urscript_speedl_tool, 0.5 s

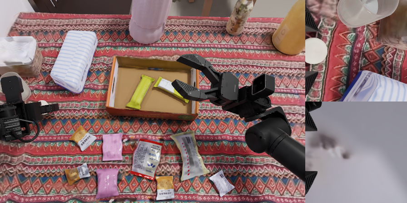R 74 578 358, -91 -37 19, 21 -1 98, 70. L -378 855 363, -8 88 46, 98 0 18, 69. Camera 877, 1 91 42, 100 -1 0

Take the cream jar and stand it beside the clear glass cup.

speedl(in_tool([0.000, 0.000, 0.000, 0.00, 0.00, 0.00]), a=5) # right
rq_move(88) # right
speedl(in_tool([0.009, 0.001, -0.021, 0.00, 0.00, 0.00]), a=5) # left
rq_move(90) # left
